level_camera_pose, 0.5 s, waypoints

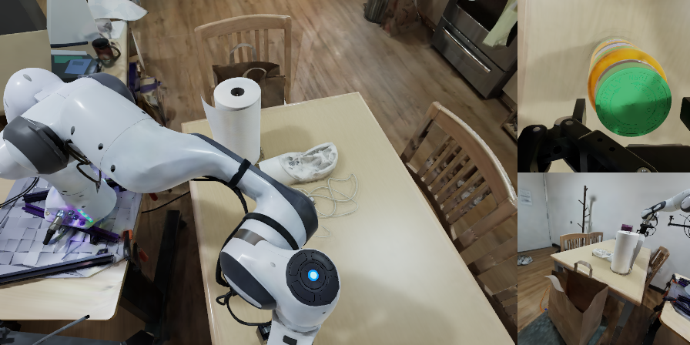R 61 750 126, -1 100 0, 90 1 43, 85. Camera 938, -1 82 57, 100 1 0
R515687281499600500590501543085

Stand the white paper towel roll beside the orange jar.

R509671314500600500577501564086
